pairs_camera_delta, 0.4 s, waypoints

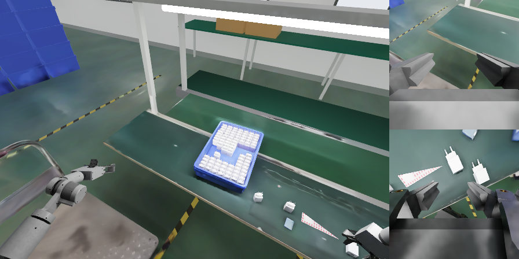R 629 472 723, 18 65 74, 52 57 -63, 55. L -467 191 971, 1 -1 100, 100 1 -1, 74. Base. Camera 956, 0 -74 -68

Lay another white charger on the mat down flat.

R: position x=-57 y=+21 z=-22 rotation rx=+15.9 ry=+13.1 rz=-18.3 grip=+2 | L: position x=+0 y=+0 z=+0
